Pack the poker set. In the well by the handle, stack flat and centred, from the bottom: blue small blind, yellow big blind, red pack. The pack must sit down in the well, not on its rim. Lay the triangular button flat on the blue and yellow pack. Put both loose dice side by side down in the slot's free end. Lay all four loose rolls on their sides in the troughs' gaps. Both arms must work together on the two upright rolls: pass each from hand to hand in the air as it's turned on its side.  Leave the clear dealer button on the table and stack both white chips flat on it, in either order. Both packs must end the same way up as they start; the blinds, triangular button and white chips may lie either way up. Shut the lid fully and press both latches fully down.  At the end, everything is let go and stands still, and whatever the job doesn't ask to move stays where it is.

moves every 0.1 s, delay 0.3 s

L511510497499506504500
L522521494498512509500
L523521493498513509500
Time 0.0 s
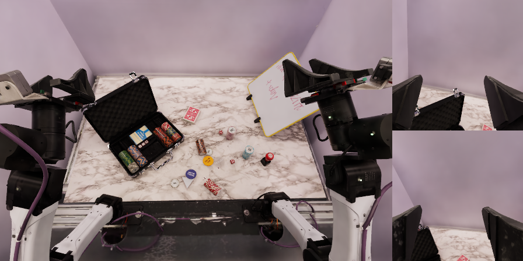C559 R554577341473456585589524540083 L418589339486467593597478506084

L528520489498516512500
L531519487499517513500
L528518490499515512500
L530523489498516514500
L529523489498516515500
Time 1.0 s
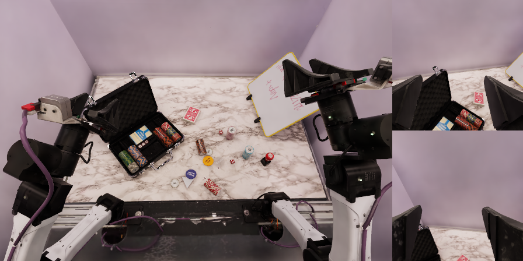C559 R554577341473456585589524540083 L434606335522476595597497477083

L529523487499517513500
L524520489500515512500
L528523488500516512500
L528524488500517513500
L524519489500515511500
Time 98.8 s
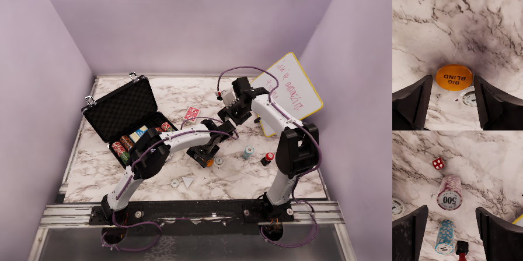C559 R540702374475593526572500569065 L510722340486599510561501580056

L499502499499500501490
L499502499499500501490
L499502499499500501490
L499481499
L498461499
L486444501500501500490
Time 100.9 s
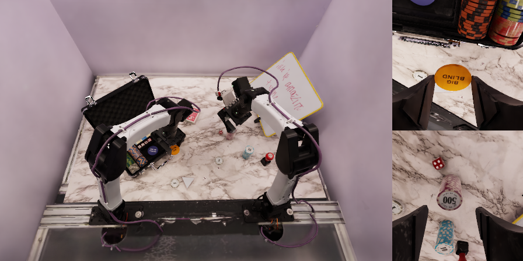C559 R540702374475593526572500569065 L471703345483598504566509574048

L465495516508508495490
L473495514508507495490
L482496514509506495490
L490497513509506495490
L493499512509505495490
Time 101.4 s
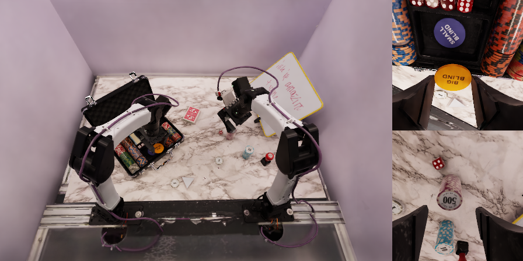C559 R540702374475593526572500569065 L454706348483599503569509571048

L495497511509504495490
L495496511509503495490
L497494512509502495490
L497493512509502495490
L497493512509501495490
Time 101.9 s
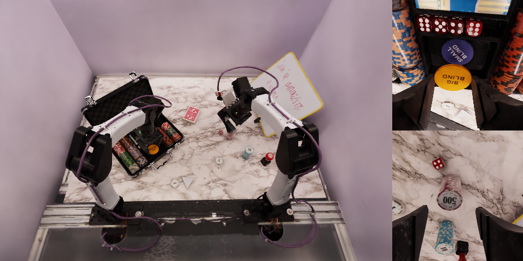C559 R540702374475593526572500569065 L448711349484599504572509568048

L497494511508501495490
L498491510508501495490
L500489510508501496490
L502487509508501496490
L502487508507501496490
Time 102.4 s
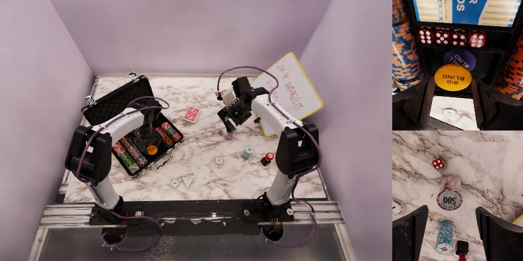C559 R540702374475593526572500569065 L447714349484599505573508568048

L502487508507501496490
L502487508507501496490
L502487507507501496490
L501490506505501497490
L500495503503500498490
hold
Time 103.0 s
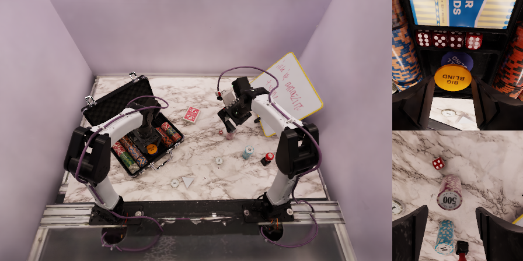C559 R540702374475593526572500569065 L447713351486599508574505567048

L500502500
hold
hold
hold
L500507500
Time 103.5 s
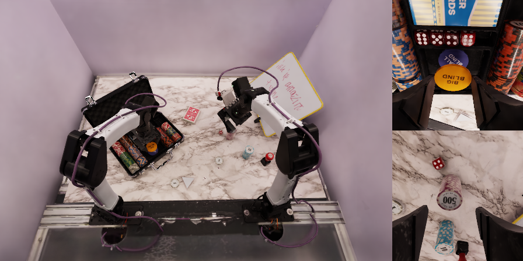C559 R540702374475593526572500569065 L447711352489599512574500567048

L500513500
L500516500
L500515501
L500514502
L500515502
L499516500
L499517500
L500516500
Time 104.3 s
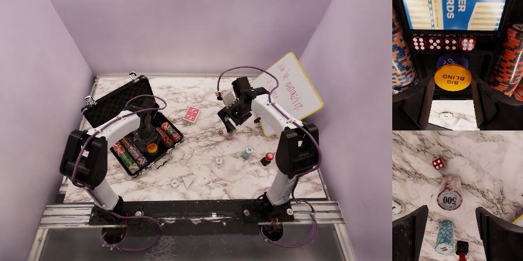C559 R540702374475593526572500569065 L447714352489598514574499567048

L500513500
L500510500
L500507500
L499507499
L499506498
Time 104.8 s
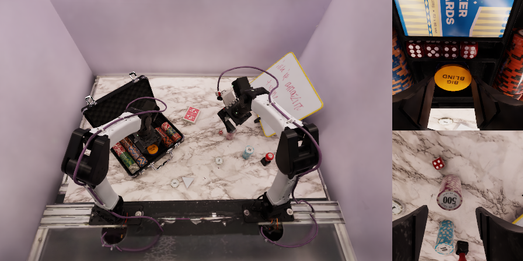C559 R540702374475593526572500569065 L447717352489598514574499567048

L499504498
hold
hold
hold
R498503499500494500500 L500500500499500501514
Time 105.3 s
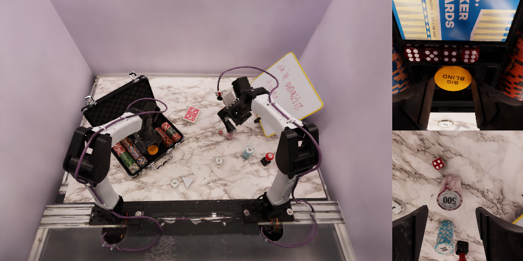C559 R540702374475593526572500569065 L447719352489599512574500567048

R497505498500487500500 L500500500499500501509
R497511497500484500500 L500500500500500501507
R496517497500483500500 L500498501
R496523496499488501500 L501482500
R496527497499492501500 L502467499
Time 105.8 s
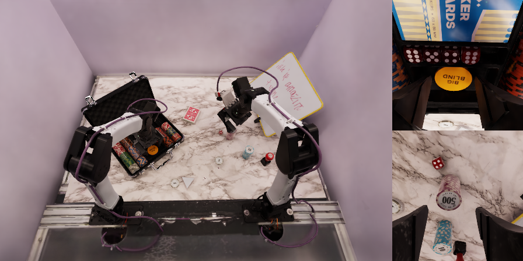C559 R540702374475593526569499572065 L447720352488599511574501567058

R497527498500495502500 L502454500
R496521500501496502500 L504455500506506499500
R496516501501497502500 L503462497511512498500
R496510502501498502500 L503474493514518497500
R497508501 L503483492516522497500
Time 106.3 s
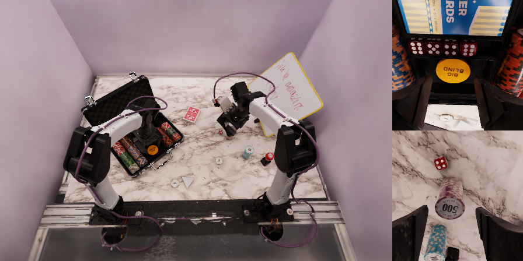C559 R540708373473594522561499579065 L447716352488599510574502567057

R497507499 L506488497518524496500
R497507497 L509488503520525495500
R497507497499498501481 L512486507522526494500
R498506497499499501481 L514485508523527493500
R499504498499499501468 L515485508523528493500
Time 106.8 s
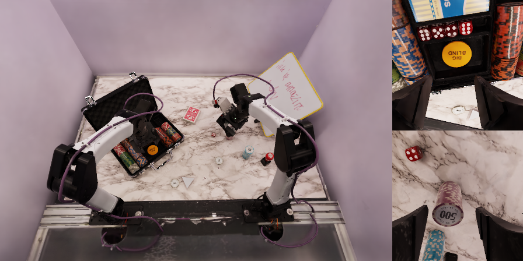C559 R539710374472593523561498580065 L446707349494596526584491553057

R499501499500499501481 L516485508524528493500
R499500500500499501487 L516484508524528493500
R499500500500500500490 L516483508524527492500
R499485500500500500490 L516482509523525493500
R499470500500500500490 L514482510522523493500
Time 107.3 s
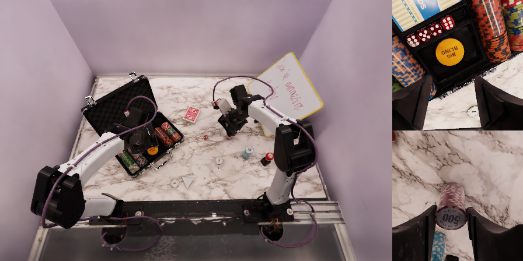C559 R539712373471593522560500580040 L447705348510589545595478524057

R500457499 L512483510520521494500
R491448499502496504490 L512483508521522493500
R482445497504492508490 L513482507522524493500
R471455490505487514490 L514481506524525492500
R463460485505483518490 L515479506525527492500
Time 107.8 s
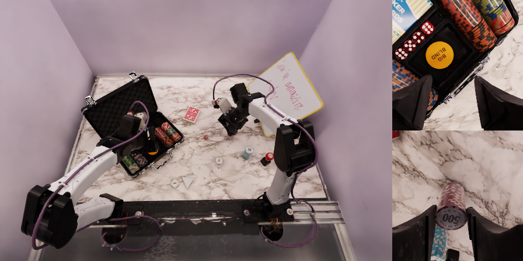C559 R539708373472594520559501580040 L450703347527578556596471495057

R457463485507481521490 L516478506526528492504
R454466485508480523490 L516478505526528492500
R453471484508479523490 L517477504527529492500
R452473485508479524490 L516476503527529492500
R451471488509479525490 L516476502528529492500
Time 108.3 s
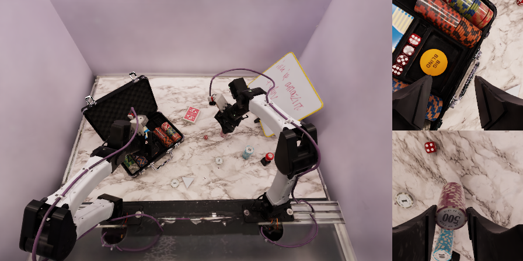C559 R529700370456589515546508588040 L451702346546565561589469467059

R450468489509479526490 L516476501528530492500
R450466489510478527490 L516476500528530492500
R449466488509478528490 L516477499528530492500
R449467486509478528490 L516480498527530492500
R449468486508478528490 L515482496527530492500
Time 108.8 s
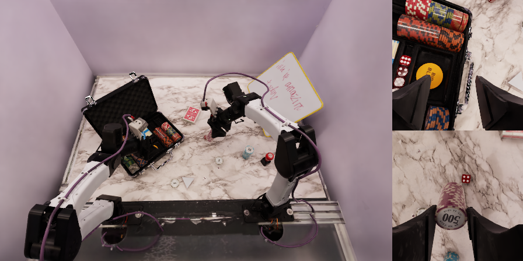C559 R514699364435576504522514597040 L453699346566548558574473438060

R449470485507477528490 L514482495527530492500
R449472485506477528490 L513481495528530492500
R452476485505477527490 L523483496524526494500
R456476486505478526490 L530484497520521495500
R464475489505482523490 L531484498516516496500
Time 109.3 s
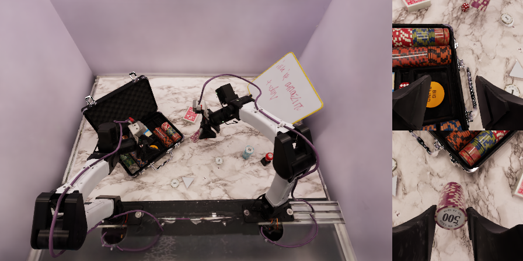C559 R498694359419557490495510599040 L456697347583531546552485416060

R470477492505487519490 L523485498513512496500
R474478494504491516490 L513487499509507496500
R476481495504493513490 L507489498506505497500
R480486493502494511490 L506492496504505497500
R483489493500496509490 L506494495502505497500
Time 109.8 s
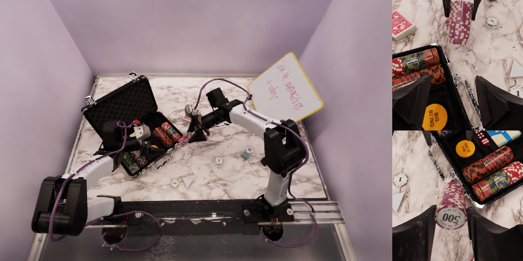C559 R487695355413543476476506597040 L462695347591523534536497407060

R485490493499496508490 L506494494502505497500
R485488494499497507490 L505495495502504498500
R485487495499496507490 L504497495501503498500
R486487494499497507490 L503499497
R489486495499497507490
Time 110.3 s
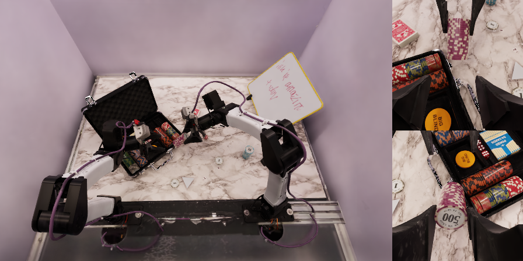C559 R482695354412539474472500596040 L463693348592519533534502406060

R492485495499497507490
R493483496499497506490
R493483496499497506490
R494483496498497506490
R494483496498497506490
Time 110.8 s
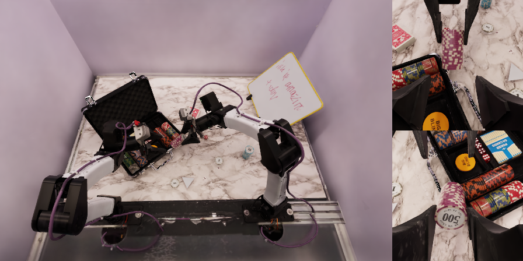C559 R480696353411538474471500596040 L464692347593517531531502405060

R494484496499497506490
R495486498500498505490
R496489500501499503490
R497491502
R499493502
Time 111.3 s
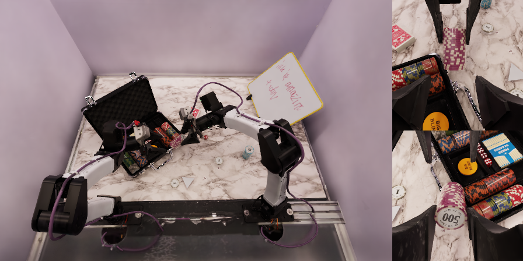C559 R479695352411535471470501595040 L464692347593517531531502405060

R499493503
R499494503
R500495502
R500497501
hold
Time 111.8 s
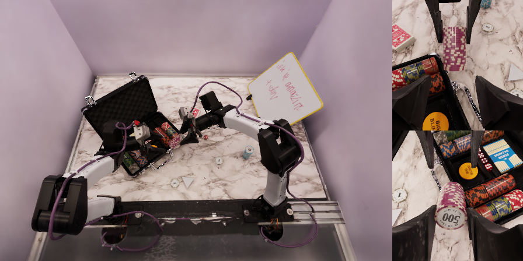C559 R478693352410533470469501595040 L464692347593517531531502405060

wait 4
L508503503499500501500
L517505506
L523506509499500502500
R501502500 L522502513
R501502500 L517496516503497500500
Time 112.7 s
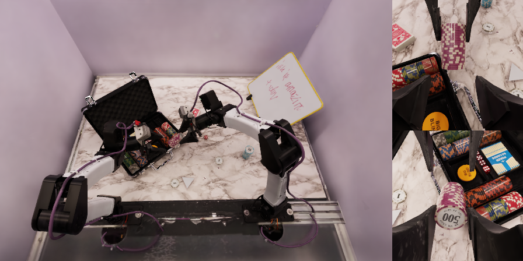C559 R478692352410532471469499595040 L465693346593519531531501405060

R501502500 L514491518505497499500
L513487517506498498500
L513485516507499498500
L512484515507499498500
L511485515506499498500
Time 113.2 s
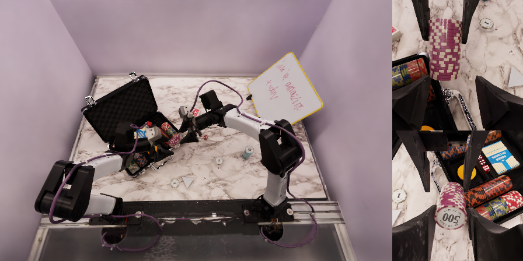C559 R478692352410533471469500595040 L472700347593524529531496405060

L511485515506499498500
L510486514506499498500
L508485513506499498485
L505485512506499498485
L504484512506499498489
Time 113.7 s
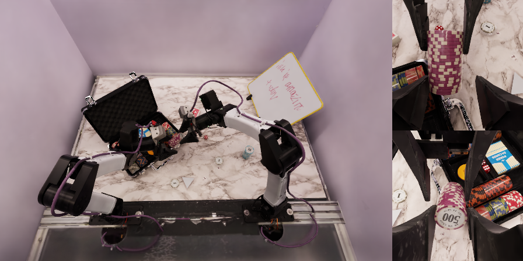C559 R478692352410533471469500595040 L476700348593524529531496405060

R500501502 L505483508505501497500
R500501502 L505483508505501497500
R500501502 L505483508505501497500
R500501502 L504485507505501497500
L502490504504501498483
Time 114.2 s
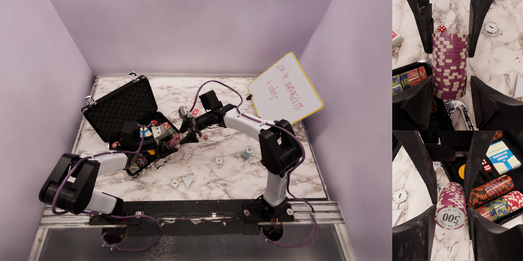C559 R478692352410533471469500595040 L477700349592524531532497405047

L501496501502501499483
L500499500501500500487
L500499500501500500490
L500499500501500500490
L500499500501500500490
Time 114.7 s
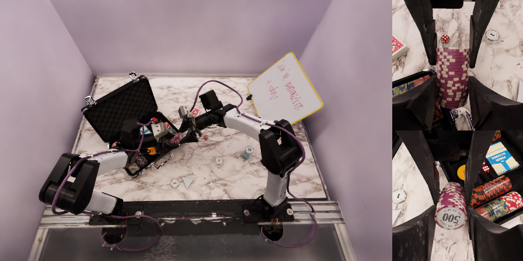C559 R477692352410533471469499595040 L478696351593521531532500405040

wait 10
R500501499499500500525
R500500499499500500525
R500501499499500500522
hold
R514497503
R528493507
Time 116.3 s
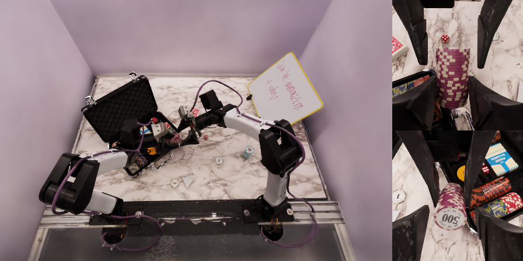C559 R477692352410532471469499595063 L478696351593521531532500405040

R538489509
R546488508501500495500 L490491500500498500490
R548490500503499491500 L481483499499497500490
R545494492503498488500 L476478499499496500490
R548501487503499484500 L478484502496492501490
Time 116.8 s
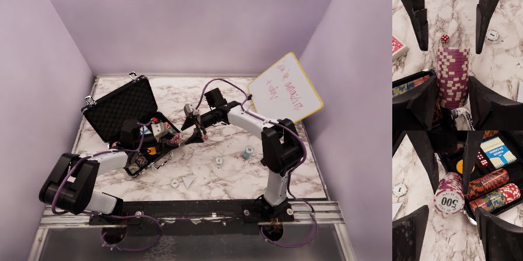C559 R484691355410533472470500595063 L478696351593521531532500405040

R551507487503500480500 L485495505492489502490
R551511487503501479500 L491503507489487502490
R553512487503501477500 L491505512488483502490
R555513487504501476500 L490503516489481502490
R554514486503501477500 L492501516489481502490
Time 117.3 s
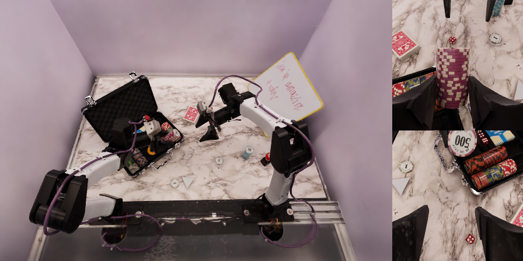C559 R499688356414543474471498596063 L472690351590521538539501408040

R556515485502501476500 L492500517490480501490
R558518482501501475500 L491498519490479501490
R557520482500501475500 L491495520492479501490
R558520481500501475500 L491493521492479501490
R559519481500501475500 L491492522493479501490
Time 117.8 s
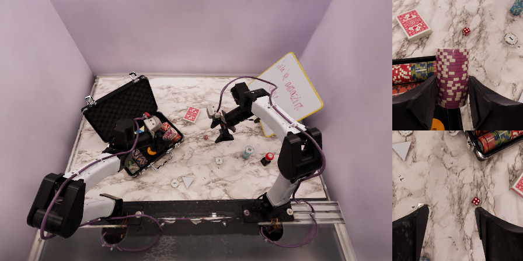C559 R515689355424562482473495596063 L469693355580529552556493418040

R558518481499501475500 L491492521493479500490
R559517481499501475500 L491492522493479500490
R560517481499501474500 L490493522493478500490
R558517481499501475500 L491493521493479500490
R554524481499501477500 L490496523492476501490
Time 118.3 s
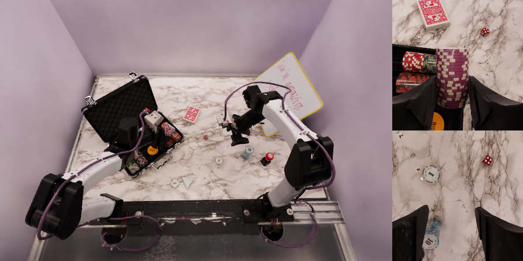C559 R533692353439578489475494597063 L467695359566537565573488432040

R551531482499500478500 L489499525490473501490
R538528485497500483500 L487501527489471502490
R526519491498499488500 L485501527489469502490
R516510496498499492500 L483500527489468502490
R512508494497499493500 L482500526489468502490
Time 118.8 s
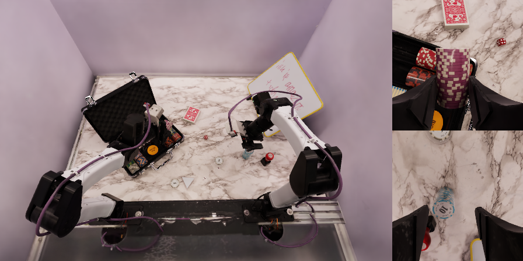C559 R549698349457590493478496597063 L465694365550544575586485451040

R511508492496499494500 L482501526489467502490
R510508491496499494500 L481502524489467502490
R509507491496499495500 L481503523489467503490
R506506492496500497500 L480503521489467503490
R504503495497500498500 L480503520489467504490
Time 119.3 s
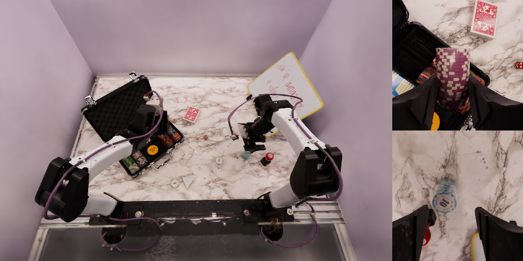C559 R553700349462592495477496597063 L462694373524556580597484483040

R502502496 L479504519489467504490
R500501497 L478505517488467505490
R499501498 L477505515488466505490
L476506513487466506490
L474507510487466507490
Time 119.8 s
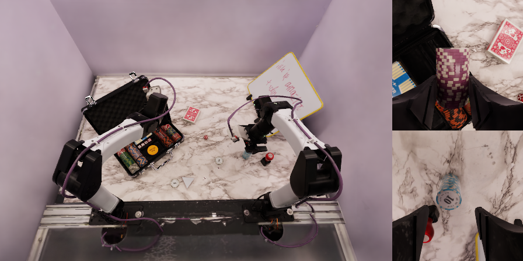C559 R555701348466594493476498597063 L459695382498566575598485516040

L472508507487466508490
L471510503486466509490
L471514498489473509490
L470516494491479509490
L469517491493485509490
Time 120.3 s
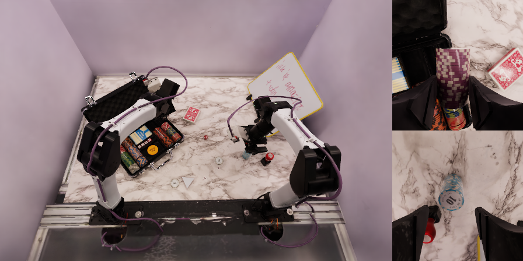C559 R555702347466594491476500597063 L459696390476575562588489547040

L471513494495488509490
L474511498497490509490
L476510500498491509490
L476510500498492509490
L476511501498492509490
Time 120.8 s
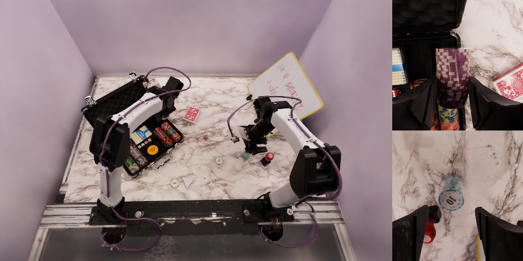C559 R555702347466594491476500597063 L457701390467579551579494561040

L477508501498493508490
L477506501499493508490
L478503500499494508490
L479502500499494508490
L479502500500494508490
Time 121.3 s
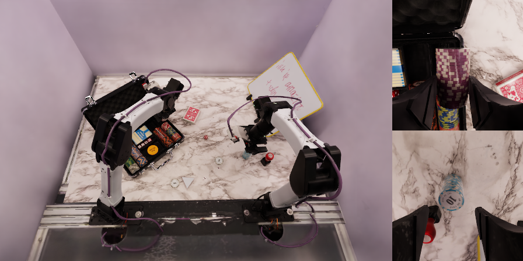C559 R555702347466594491476500597063 L457704390465580549578496562040

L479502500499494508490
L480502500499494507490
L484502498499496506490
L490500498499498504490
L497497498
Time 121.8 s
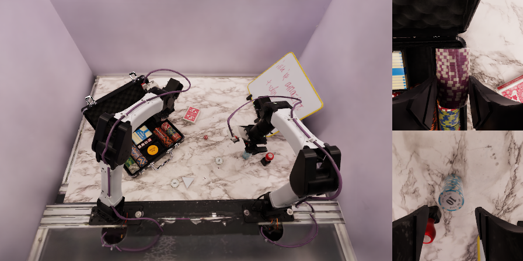C559 R555702347466593491476500597063 L454704391462579548577497564040

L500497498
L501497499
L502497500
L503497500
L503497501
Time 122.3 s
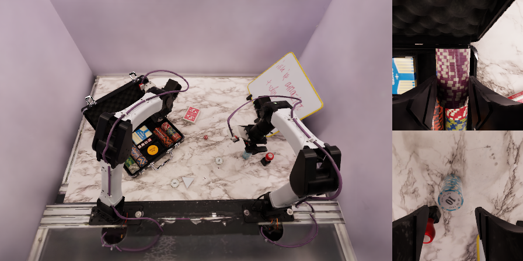C559 R555702347465593492476500597063 L450705390457577546574502567040

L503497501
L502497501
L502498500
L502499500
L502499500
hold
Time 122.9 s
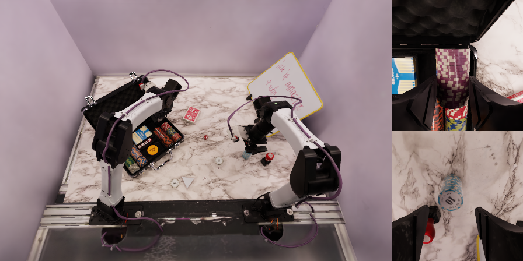C559 R555702347465593492476500597063 L451705391457577546574502567040

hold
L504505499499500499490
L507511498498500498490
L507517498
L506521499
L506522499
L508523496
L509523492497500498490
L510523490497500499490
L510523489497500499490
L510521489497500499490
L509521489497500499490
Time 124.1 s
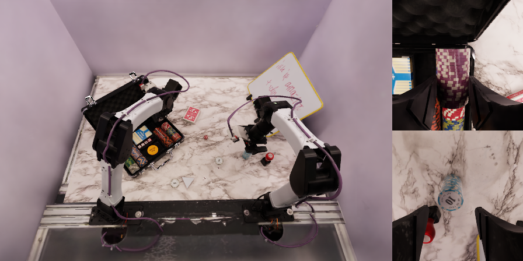C559 R555702347465593492476500597063 L452706391457577547574500567040

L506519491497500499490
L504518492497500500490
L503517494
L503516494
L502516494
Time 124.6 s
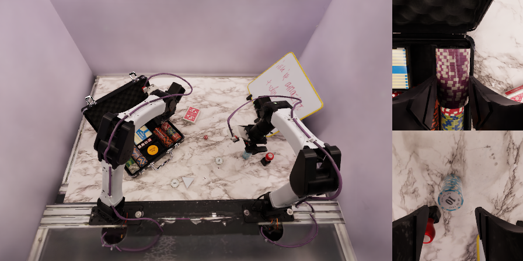C559 R555702347465593492476500597063 L454708389458578547574500567040

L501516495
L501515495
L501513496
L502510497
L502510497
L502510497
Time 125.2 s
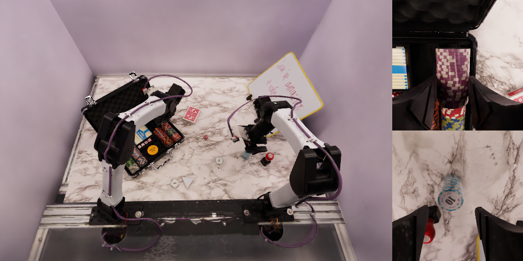C559 R555702347465593492476500597063 L454709388457578546574501567040

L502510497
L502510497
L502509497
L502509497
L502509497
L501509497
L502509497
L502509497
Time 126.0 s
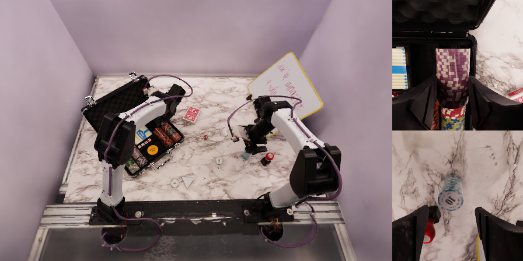C559 R555702347465593492476500597063 L454709388457577546574501567040

L502509497
L502509497
L500509499
L498508502
L497496503
L497490502
L498490502
L498490502
L499490501
